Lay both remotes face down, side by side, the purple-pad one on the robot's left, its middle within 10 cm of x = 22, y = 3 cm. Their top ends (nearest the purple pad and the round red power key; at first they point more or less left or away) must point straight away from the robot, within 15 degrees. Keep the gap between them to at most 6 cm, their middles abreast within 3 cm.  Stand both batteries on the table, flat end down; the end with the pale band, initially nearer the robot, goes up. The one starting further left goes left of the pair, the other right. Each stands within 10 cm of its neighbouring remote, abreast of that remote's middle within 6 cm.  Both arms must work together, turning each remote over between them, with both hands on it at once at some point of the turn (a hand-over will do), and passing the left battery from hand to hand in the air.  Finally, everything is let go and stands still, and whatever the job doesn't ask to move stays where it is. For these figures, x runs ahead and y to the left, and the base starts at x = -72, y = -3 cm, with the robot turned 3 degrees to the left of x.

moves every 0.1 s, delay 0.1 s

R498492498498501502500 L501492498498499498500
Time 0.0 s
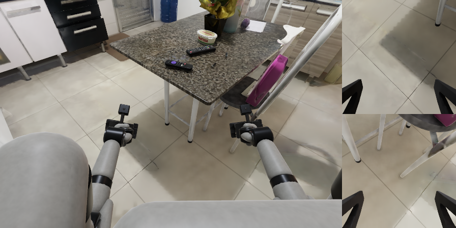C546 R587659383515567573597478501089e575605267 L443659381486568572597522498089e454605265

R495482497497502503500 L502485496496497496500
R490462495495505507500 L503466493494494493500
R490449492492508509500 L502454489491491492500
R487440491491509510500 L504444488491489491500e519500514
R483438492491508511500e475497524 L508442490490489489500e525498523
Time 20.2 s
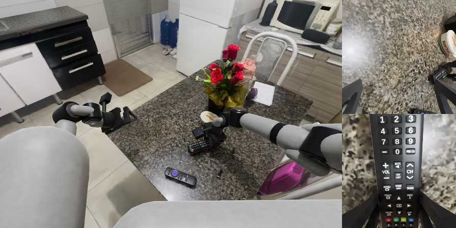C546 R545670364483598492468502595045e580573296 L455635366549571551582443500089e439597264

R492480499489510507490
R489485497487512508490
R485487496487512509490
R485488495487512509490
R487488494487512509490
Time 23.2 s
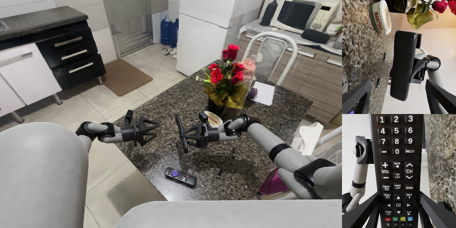C546 R510640350401512500512599512045e580591283 L488636357593516533517401499068e439595268

R490489499494507507490 L513497498500502491500e500495506
R491490499495506506490 L511496499500501493500
R493491499495505505490 L508496499500501494500
R494491500495505505490e497507491 L506496500500500494500
R495491501497504504490 L506497499500501495500
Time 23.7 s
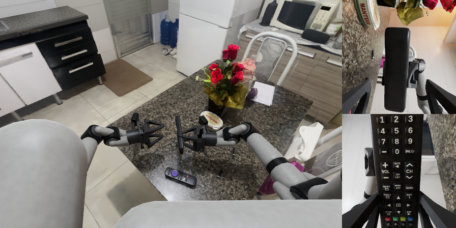C546 R507638349401505510505600500045e578597277 L493636356595506531506400500068e440595270

R496492501498504504490 L508497499500501495500
R496492500497504504490 L508497499500501495500
R497493501498503503490 L506496500501501496500
R497493501 L504497500
R498493503 L502497501
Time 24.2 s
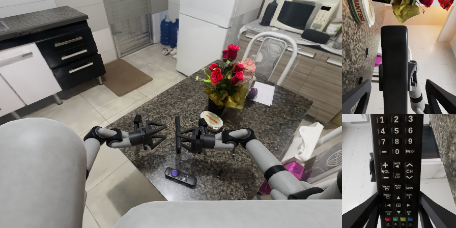C546 R505637348401503514502600496045e576600274 L495636355596501529501400500068e441594271

R499493503 L502497501
R499493503 L502497500
R499493503 L502497500
R500495503 L502497500
R500497502 L501498500
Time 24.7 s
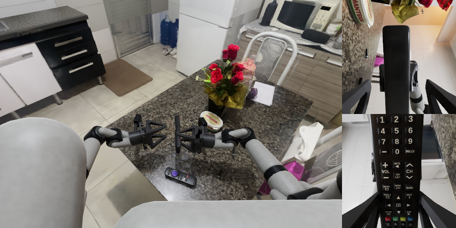C546 R505636349401502514501600497045e576600274 L495636355596501529501400500068e441594271

R500498501
hold
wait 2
L501500501500502500500
L501500502499505500500
L499499505499510500500
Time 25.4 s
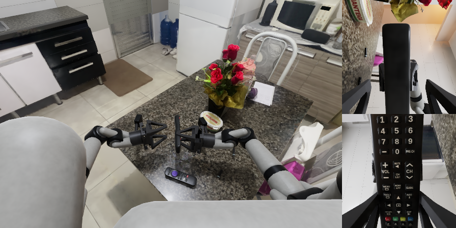C546 R505636349401502514501600497045e576600274 L496637355596500526500400501068e443590276

L498496508500514500500
L498494511500515500500
L501490513501514499500
L509489510501512499500
Re505519496 L516491507500509497500e513505514
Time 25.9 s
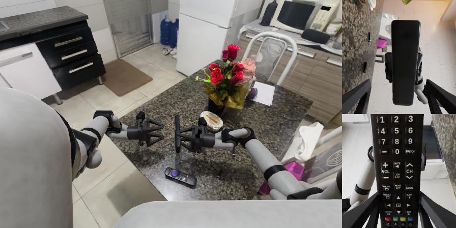C546 R505635349401501515501600496045e576601274 L494637357600502503502400502068e450577295

R499502499e507516497 L518499504499505498500
R501510496 L516505501
R504505499 L518503500
R501497500 L520502500
R500496500 L518503499
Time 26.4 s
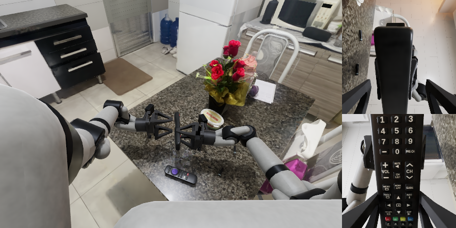C545 R509628354401501515500600497045e580596277 L508627364600499498499400501068e457571303

R500498500 L515504498
L513504498
L511503498
Re506497502 L508503498
Re506496502 L506503498
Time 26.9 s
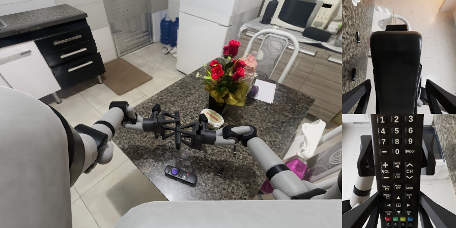C545 R509627353401500516500600497045e581596277 L513627363600499498499400501068e458573302

L504504498
R501500502 L503504499
L501503499499500501463e500497502
L500502500500500501463
L498501501500499501475
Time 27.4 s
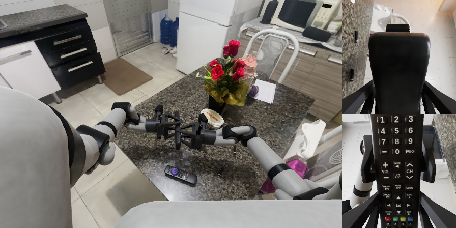C545 R509627354401501515500600497045e582596277 L516627362600498497498400502045e459574302

L496502502500499501486
L496503501500499501487
L497503500499499501487
R501501500500500500525 L498502500
R501501500500500500525 L497503500
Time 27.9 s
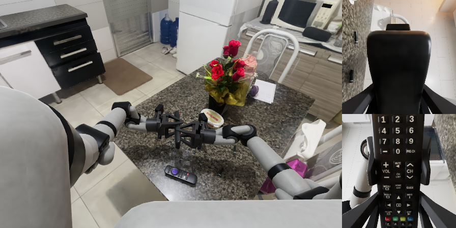C545 R509627354401501516500600498049e583595277 L516628363600499498500400502045e458573302

R509502498500500500520 L498502499
R516501497 L504499500
R528502495501499499500 L505501500501500501490
R535502495503498497500 L505502500501500503490
R532502496504498496500 L503502500501500504490e496501498
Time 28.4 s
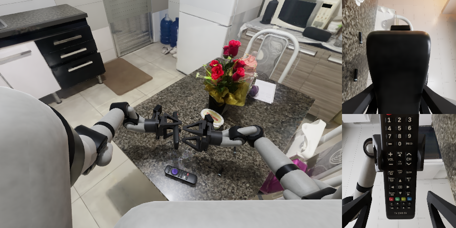C545 R518628352401502515502600498069e588593276 L516628363600502499502400501045e457574301

R532500498507496493500 L501507500501499509490
R534502497510494491500e526479503 L501511502503499513490
R531501499509495491500 L501506503503499511490
R531502500510495491500 L502508502502498512490
R532503498511494490500 L502512501502498514490
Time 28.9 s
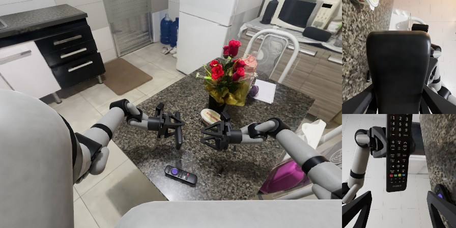C545 R535629351401513509514598511069e599584277 L517632364598522501522402498045e454577298

R528503498509495491500 L502510501502499511490
R531502499509495490500 L502508502502498512490
R532503498511493490500 L504509502502498514490
R528502498510494491500 L506506501502499511490e500505496
R530503499510494490500 L508508500502499512490e501504497
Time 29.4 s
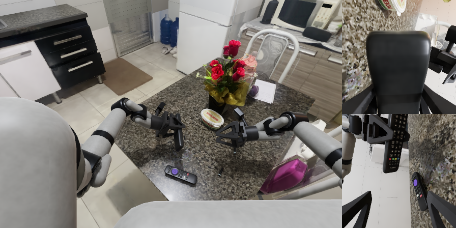C545 R551630351404529504529591529069e607576276 L518637365590543505544410496045e455583293

R531504497512492489500 L505511503504498516490
R523503498509494492500 L503506505504498511490
R516504499509494491500 L506507503503498511490
R511507498512492489500 L506511503503498516490
R510509497514491487500 L509510504504498518490
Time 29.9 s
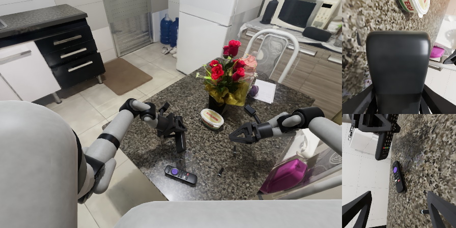C545 R562632351410544500539579548069e612569275 L517643366574566511567426494045e457585292

R512511497514492486500 L511509504504498518490
R510514495513492486500 L511510503504498518490
R510515494513491486500 L511511503504498517490e487436533
R510511494513492486500 L507509503504498519490e490404549
R510508497514492486500 L488507511505495524490e510399551
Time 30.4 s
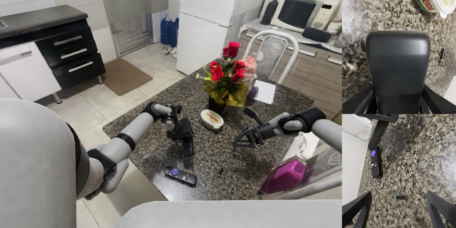C546 R565640346423563502546554570069e612568267 L527653359557582512582444489045e461580293

R510511496514492485500 L469509526509491530490e537411541
R510513494513492485500 L474508526510493531490e559432527
R509512494512491487500 L492500526511496527490e576454513
R510511496512492487500 L508494525510498523490e585476497
R507508497510494490500 L517497518508500517490
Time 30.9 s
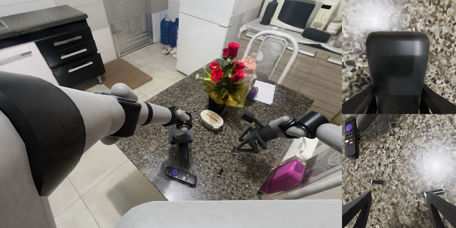C546 R571645346440579509545524586069e615565264 L515662366513596524599488495045e479557303

R501504495506496494500 L522504505504500512490
R500500498504497497500 L518508493500500505490
R499501498 L514509494e524513488
R498502497 L508509498499501500490e511510497
R497503499 L503510501
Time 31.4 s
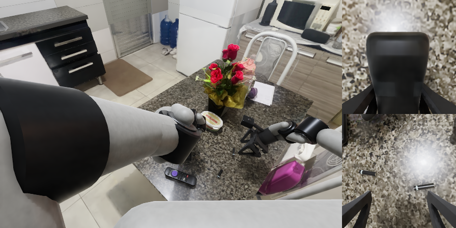C546 R570649345443581511541517590069e616567262 L519668366501596528600500497045e501565296

R499505500 L502511500500501501490
R499503501 L503509500
L502509501
L501509501
L501508501
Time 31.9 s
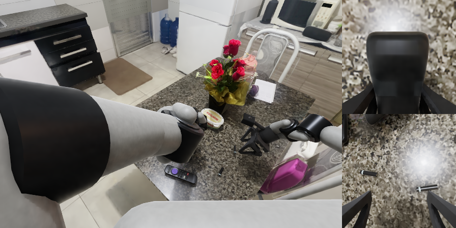C545 R574643348443581511542517589069e620561265 L523664371502596528600500495045e505560301

L501505500500500500518
R499498500 L500504499500500500518
R499498500 L500502499500499500515
hold
hold
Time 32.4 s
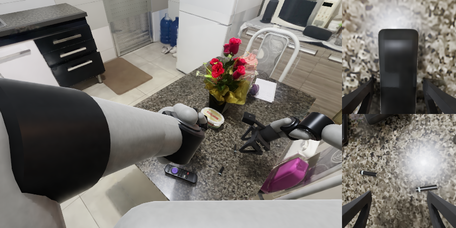C546 R570641346443582511541517590069e617559263 L519663367501596528600500496061e501560297

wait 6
L501496500
L500490501
L500475500497500500500
L500463500494500500500
R500501497 L500454502491500500500
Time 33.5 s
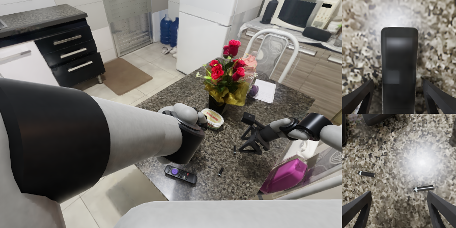C545 R575642350444582513543515589069e620560266 L523660369501597523600500495061e506557301

R498501497 L500451504490500500500
R500503499 L500463504492501501500
R500504499 L498475504495501502500
R500504499 L498490503497500502500
R499503499 L499497501
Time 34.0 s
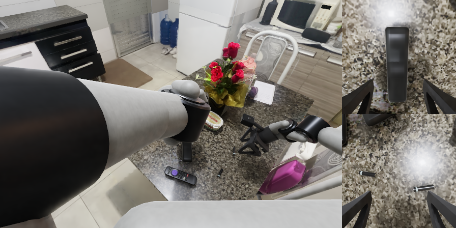C546 R572646345444582512543516589069e616564262 L521649366504599511600497495061e504551300

L498500502
hold
hold
hold
hold
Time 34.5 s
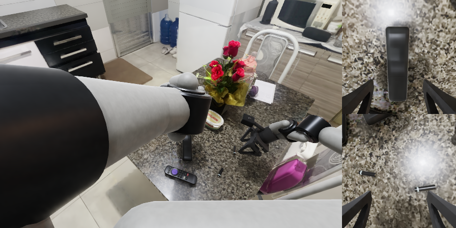C545 R574644349443582512542516589069e619562266 L524646370503599511600497495061e507547305

L499499501500500500500
hold
hold
hold
hold
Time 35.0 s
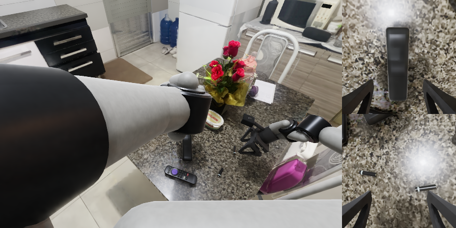C545 R574643348443582512542516589069e619561265 L524645371503599511600497494061e507546305

L500502499500501500500e499501500
L500503499499503500500e498501501
L500505497498505499500e494502503
L496507496498508499500e493502504
L492508497498510499500e492501504
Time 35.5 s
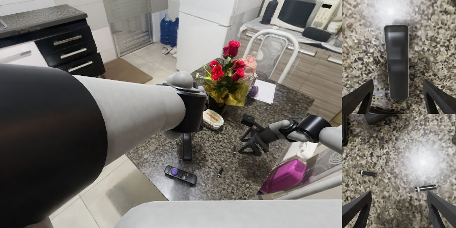C545 R574643348443582512542516589069e619561265 L523646369503600509599498487061e504547306

L494508495496511497500e487502505
L491508494495512497500e481502508
L488507493495514498500e479500508
L485505494495515498500e477499509
L484502495494515498500e474498510
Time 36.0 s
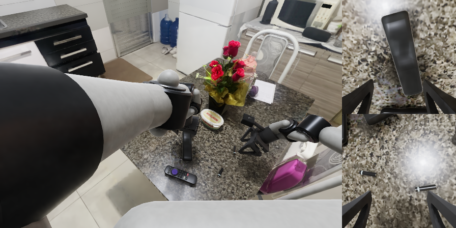C545 R574643349443582512542516589069e620561265 L519649366508600501593493465061e497547308

L480499496495515498500e473498508
L476496497495514499500e471498506
L473493498494513500500e471497506
L470487504496512501500e470496505
L468485504497512501500e469494503
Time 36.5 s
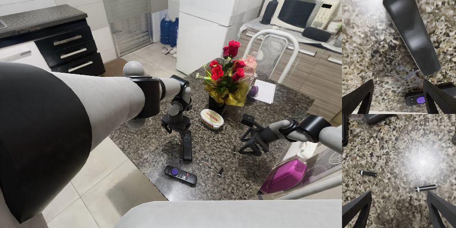C545 R574643349443582512542516589069e620561265 L508646365506599490582489443061e484545312

L467481507498510502500e469493502
L463477511499508504500e471492501
L464474513500507504500e471492500
L465472514501506504500e472492499
L465469515502504504500e473491498
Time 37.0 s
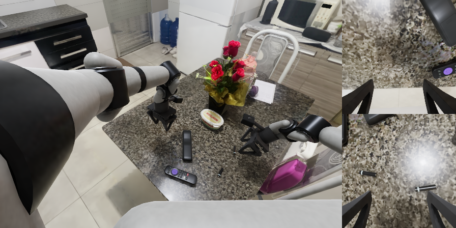C545 R574643349443582512542516589069e620561265 L491634370498599489572493431061e470541312

L466469515503502504500e475491497
L468468514504501504500e477491496
L472469513504500504500e479492496
L475471512504500503500e482494496
L480475510504500503500e485494496
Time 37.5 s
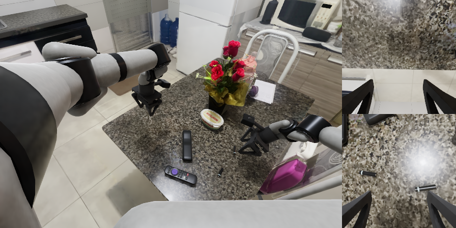C545 R574643349443582512542516589069e620561265 L477618378490599496570504429061e460537310

L483480507503499502500e488495497
L489485505e492497497
L494491502501500500500e495499498
L498498500e497500499
hold
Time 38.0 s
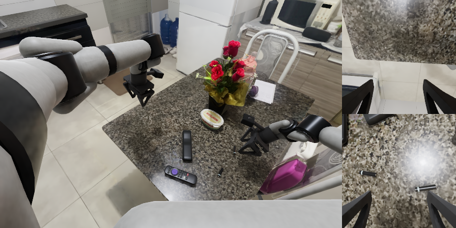C545 R574643349443582512542516589069e620561266 L472611380488599499570508430061e456535309

hold
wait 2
R492502499500500499495
R483504499501500498495
R472505499502499498500
R464507499503498497500
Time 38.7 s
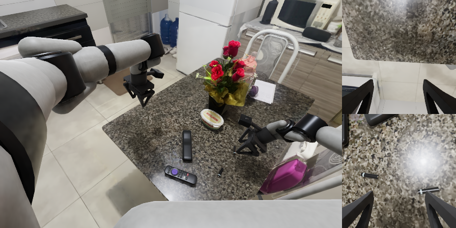C545 R569644348445583512542516589064e618563266 L472611380488599499571508430061e456535309

R462507499503498497500
R462506500503498498500
R463506501503498497500
R462506501504499497500
R472502502503499499500
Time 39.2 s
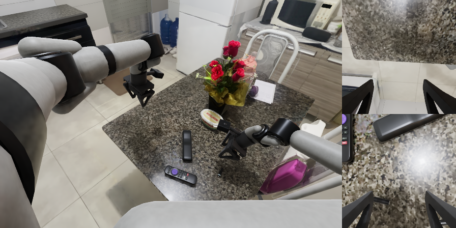C545 R551648346449585513540510591064e613570269 L472611380488599499571508430061e456535309

R473503502503499498500
R471506501503499496500
R460506500504498498500
R471503500503498499500
R477502503503499498500
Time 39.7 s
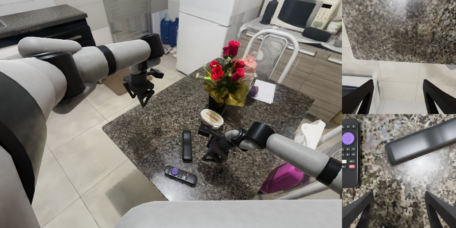C545 R535650344451586513537507592064e607577272 L472611380488599499571508430061e456535309

R480504503503500497500
R475504502
R480506500501500498500
R489506502502500497500
R491504503
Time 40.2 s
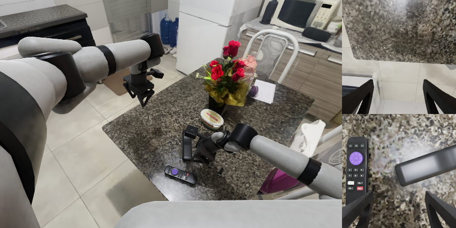C545 R526651344453587515537503593064e602581275 L472611380488599499571508430061e456535309

R493504503
R495505502
R494504501
R495505502501500498500
R494505502
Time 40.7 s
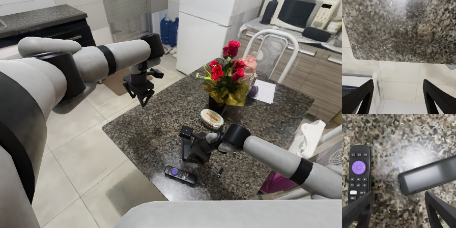C545 R522651344454587516536502593064e599582276 L472611380488599499571508430061e456535309

R495504502
R498503502
R501504502
R503504502
R503504502
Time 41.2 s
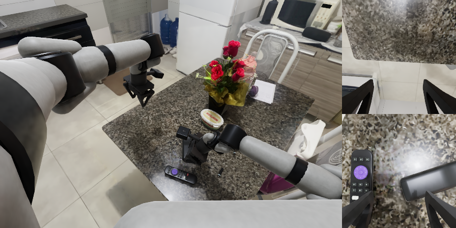C545 R520651344454587516536502593064e598583277 L472611380488599499571508430061e456535309

R503504502
R502504502
R501503501
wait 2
B497501500
B492502500
B487503500
B483504500
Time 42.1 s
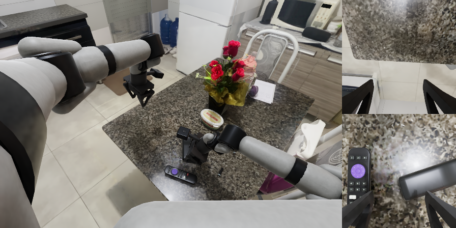C545 R521652343455588517536501593064e597583276 L472611379488599499571508430061e455535308

B482505500
B481505500
B481505500
B481505500
B481505500
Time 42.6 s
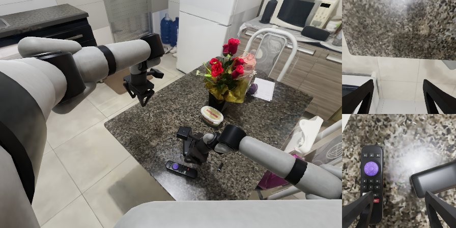C546 R521654343455588517536501593064e598585276 L472613379488599499571508430061e456536308

B481505500
B481505500
B481505500
B482505500
B482506500
